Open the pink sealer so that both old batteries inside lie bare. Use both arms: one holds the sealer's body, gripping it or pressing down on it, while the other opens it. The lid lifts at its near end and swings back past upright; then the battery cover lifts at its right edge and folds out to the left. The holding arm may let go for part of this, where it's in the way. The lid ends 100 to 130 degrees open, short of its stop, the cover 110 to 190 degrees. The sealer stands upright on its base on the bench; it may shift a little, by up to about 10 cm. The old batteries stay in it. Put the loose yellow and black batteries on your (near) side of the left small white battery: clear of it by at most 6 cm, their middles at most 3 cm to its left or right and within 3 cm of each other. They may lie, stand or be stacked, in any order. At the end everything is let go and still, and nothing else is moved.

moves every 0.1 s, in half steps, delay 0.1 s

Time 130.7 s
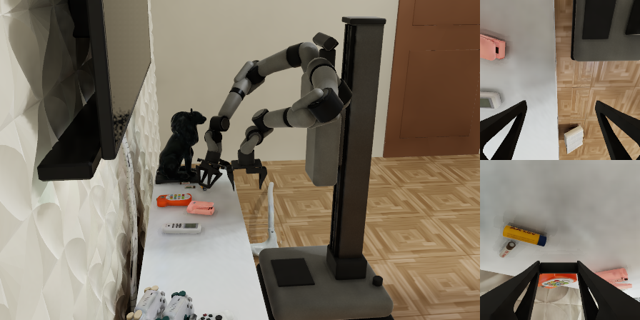C520 R463695721470592473566500425049e515592785 L504674662503600502600497509089e559585611

R504500546499540502490
R504500546499538502490
R504500529500522500490
R504506524500518500490
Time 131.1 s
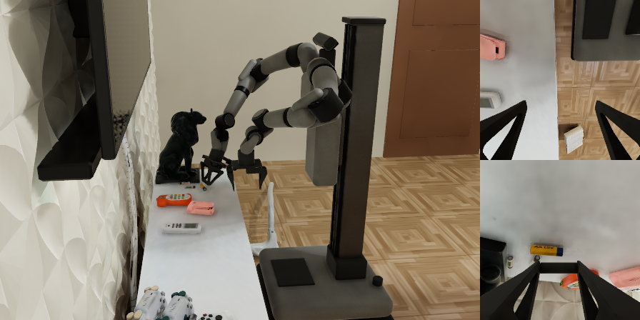C520 R464695729464591481546500411049e519592791 L504674662503600502600497509089e559585611

R504510524500522500490
R508510520500518500490
R505514513502508501490
R501516503
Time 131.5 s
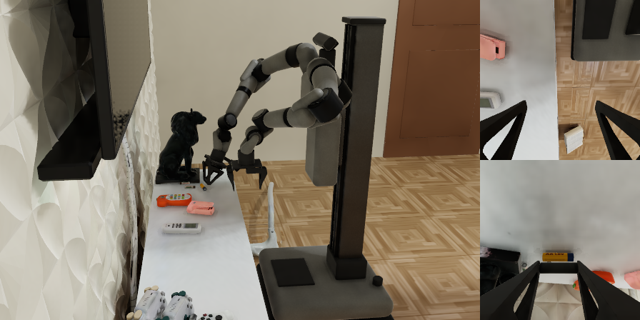C520 R464696732462591485536500407049e520593793 L504674662503600502600497509089e559585611

R501518503
R499516502
R497514505
R498514504
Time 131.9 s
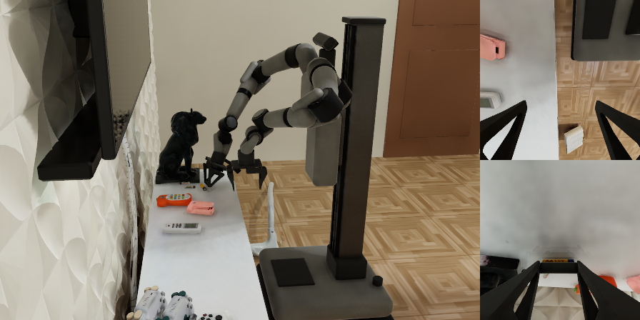C520 R465699732462591485536499407049e520594793 L504674662503600502600497509089e559585611

R498516504
R499512502500502500490
R500506500e502512505
hold
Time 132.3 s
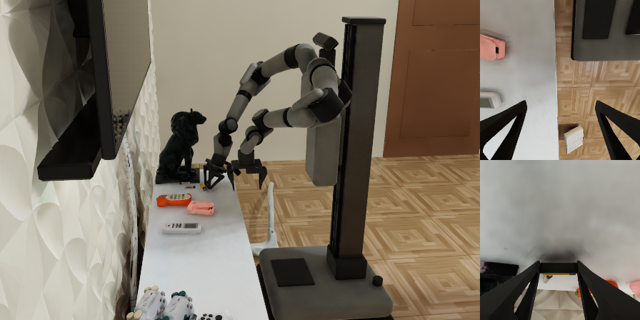C520 R465702732463591485535498406049e520596792 L504674662503600502600497509089e559585611

hold
R500500504
hold
hold
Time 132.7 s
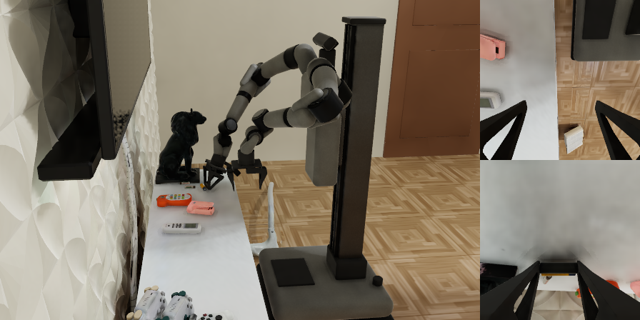C520 R464702732462591485535499406049e520597793 L504674662503600502600497509089e559585611

hold
hold
R500500500500500500517 L492504503496514505500
R500500500500500500517 L484508506493530510500
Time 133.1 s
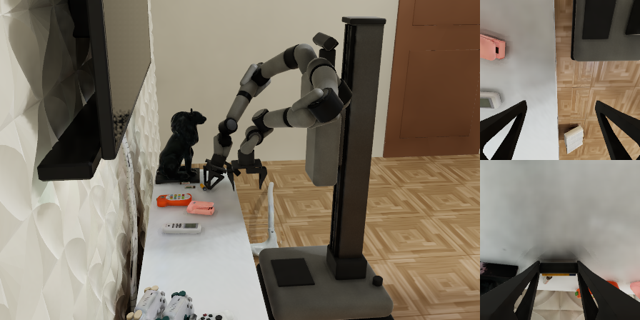C520 R465702732462591485535499406052e520596793 L503675662501600501600499506089e559585611

R500480500500500500513 L484512510491536509500
R500460500 L479510506490536511500
R499450493499506497500 L480510508490536511493e487482514
R503452486497512492500 L481510506490536511493e485480513
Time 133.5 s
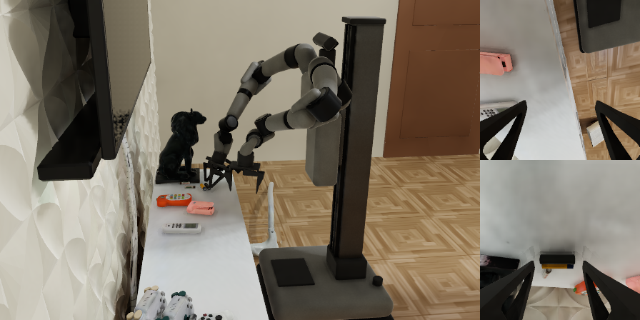C520 R465697732463592485535499406064e520594794 L501677663495600496599504483088e558585612

R508470475494520486490 L471504508490536515494
R510484469489526481490 L469504509492536516500
R513492469487528480488 L478510509491536514500
R517498466487526480494 L480512508492536512500
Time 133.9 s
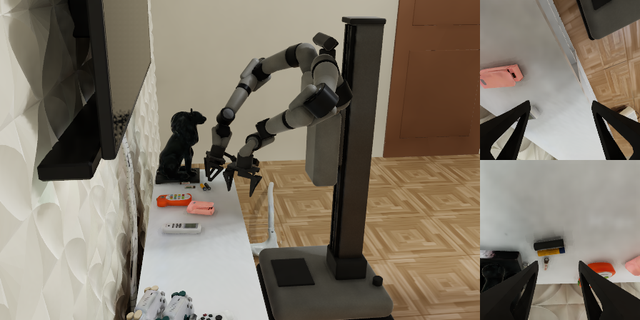C520 R466691728470594486519492402052e520592794 L497679664485599492590510459080e556582614

R515496465487528480490 L479508512491538514495
R513494464487528480494 L478508509491536514495
R513494464487528480491 L480510510492536512495
R515496465485528480494 L478510509491536514500e483492512
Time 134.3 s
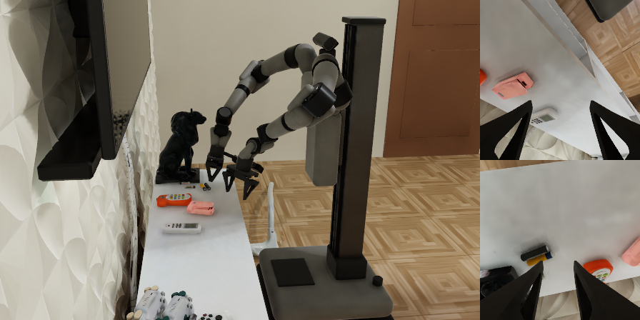C520 R469690721482597483495482402038e519595793 L493682666473596491573514434074e554582615

R515496465485528480491e501526503 L480510510489536513500e483492512
R511496468485530480495e501526503 L477508511489538513500
R515500469485530480493 L476508513491538514494
R513502473487530480500 L480510508492536512494
